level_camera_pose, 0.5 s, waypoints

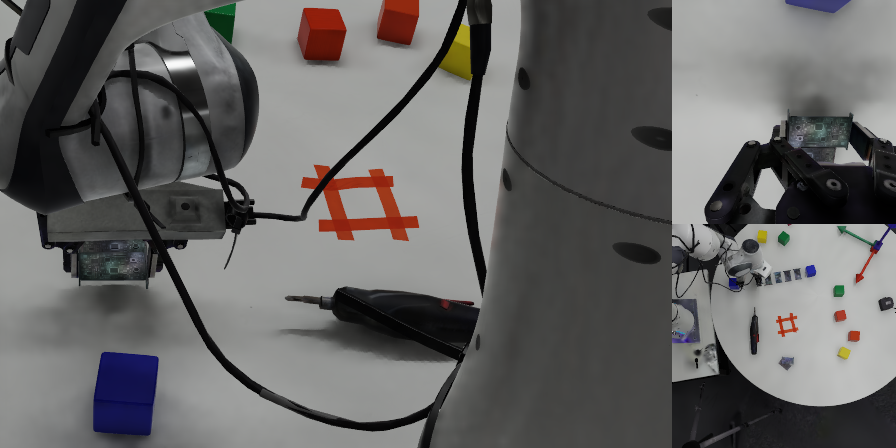R -79 671 562, -1 100 -1, -98 -2 -19, 64. Camera 701, 14 71 69, 98 -20 0
R480668390499600499402498481064

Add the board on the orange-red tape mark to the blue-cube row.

R481673389500600500402500483024
